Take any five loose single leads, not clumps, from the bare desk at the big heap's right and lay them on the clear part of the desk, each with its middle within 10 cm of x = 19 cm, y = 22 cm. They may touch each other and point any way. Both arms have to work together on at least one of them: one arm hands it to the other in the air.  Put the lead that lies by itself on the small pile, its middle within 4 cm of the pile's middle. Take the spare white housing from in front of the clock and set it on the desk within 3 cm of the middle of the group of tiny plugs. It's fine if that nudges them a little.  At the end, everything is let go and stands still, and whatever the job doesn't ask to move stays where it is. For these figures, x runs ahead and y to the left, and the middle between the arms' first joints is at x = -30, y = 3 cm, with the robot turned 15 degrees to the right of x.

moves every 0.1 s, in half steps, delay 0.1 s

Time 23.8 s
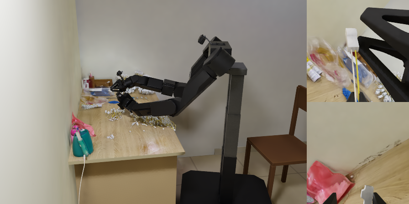C520 R430650726409525466490566574032e550656746 L440661727434484574564436543003e528651642

R500508500 L500492500
R500508500 L500494500
R508496509 L509508489
R515482521 L518518477
R533470540504500502500 L524528454492500496497
R549470556507500502500 L526526434485500494497
R538490552 L512492443494498502497
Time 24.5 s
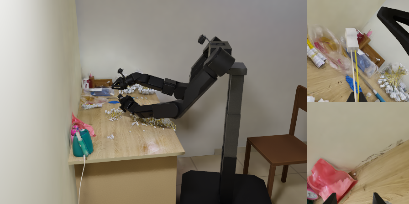C520 R434646727410526464489565575032e551657748 L444668725435491576562436545003e531654640

R538510539509502498500 L508470444494498505497
R547522528513496494500 L513472437486502502497e523518431
R555528532518496493500 L521474422484502500497e530518420
R556532539520498493500 L522492414476502499497
R557524531519496495500 L527484426482502500497
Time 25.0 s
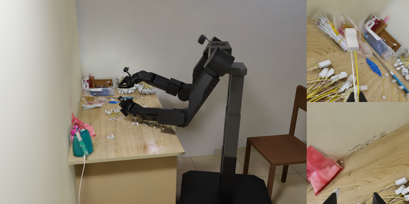C520 R444649736412533465490558581032e559660755 L446671708435508576558440556003e538660625

R557524528519494495500 L527474433484504500497
R557526531519496495500 L525476427483504498497
R555528532519496495500 L523480421482502500497
R557528528519494495500 L524482423482502500497
R558528529520496493500 L527484426480504498497
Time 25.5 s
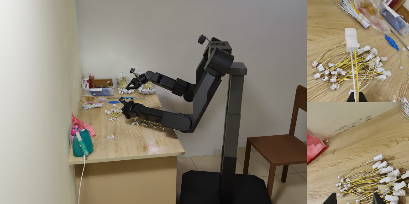C520 R457654741416542467488546588032e570662762 L452673691438527574556448565003e544661610

R558526529520496493500 L527484426480504498497
R556524526519494495500 L524484425480502498497
R556526529519494495500 L525486427480502498497
R558528529520496493500 L526486429480504498497
R558528529520496493500 L528488427479504497497
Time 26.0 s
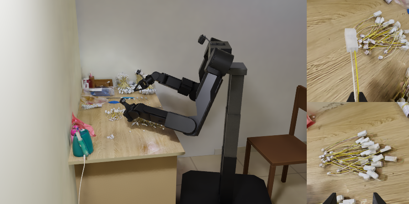C520 R471661749420552471486531594032e583662771 L457675671443548567554460574003e549657595

R559526527519494495500 L527488426479504497497e525484448
R558526529519494495500 L528488430480504498497e524484451
R558528529519496492500 L525490430480502498497
R553528532519496492500 L528492427476504496497
R547526528520494493500 L525492427476504496497
